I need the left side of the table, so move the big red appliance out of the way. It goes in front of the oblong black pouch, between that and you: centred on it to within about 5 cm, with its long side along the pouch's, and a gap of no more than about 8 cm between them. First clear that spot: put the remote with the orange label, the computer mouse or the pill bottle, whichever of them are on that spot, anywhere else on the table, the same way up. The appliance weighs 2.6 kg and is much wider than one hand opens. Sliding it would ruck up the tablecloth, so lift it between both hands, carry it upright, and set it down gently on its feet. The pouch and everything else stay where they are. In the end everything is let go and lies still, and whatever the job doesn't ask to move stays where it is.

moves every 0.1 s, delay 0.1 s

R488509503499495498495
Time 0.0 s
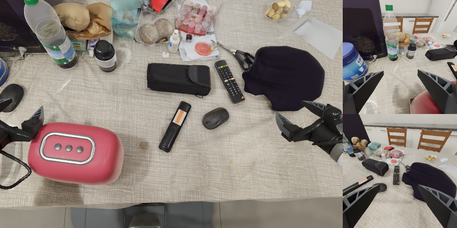C572 R601662304465558574591503541089e620595183 L426661301522557579597497476090e443650181

R476519506499489496495
R476520505498483493500
R482516504497479491500
R485513504497477491500
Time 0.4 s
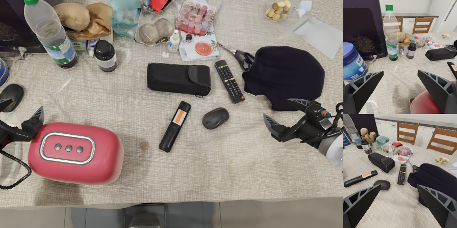C572 R594668305458561568584498554085e623594190 L426661301522557579597497476090e443650181

R487512503497477490500
R489511504497478490500
R488510505498478491500
R488511504498477490500
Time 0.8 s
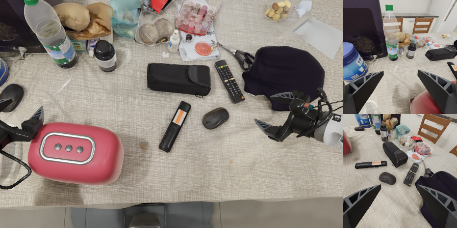C572 R588673306447570548560491579085e626591205 L426661301522557579597497476090e443650181

R488512503497477490500
R487512504497477491500
R488512503497477490500
R488513502497478490500
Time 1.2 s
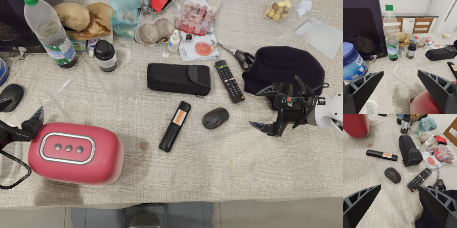C572 R582678308445580524524487596085e626587223 L426661301522557579597497476090e443650181

R487512503497478491500
R488513502497477490500
R488513502497477490500
R487513502497477491500
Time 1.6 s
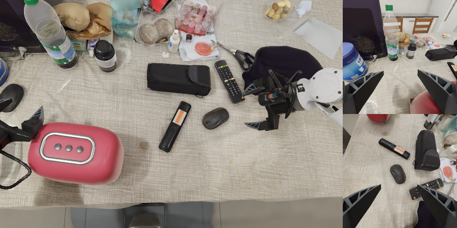C572 R577682309452588503489490599085e621585240 L426661301522557579597497476090e443650181

R488514502497477490500
R484518503497479490500
R479522504497480492500
R481523501498488495500
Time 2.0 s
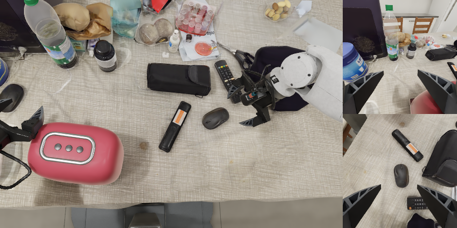C572 R570688310466593487457497590085e612584254 L426661301522557579597497476090e443650181

R485521500499496498500
R492516499
R495512498
R498506499
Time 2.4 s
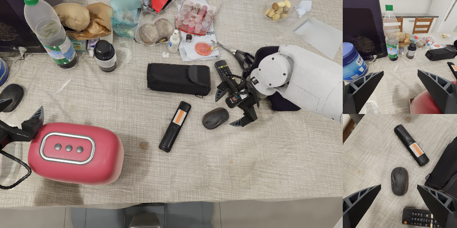C572 R565696310470594483450500587085e606587262 L426661301522557579597497476090e443650181

R500503499
hold
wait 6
R497514497
R493529495
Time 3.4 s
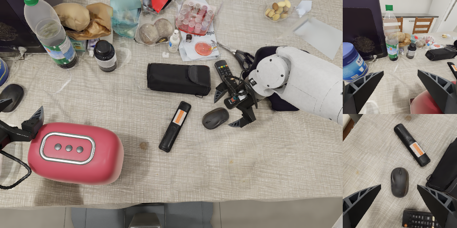C572 R564698310470594483451500587085e605588262 L426661301522557579597497476090e443650181

R494528493
R494523495
R493523496
R495515496
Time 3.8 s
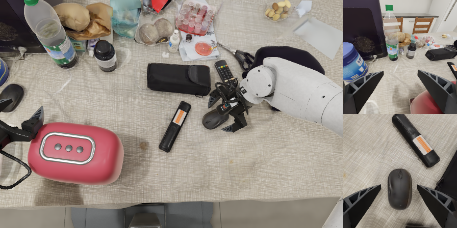C572 R562708308470594483451500587085e602593265 L426661301522557579597497476090e443650181

R498505498500499500460
R500500501500499500460
R499499500500500500460
R500499500500500500460
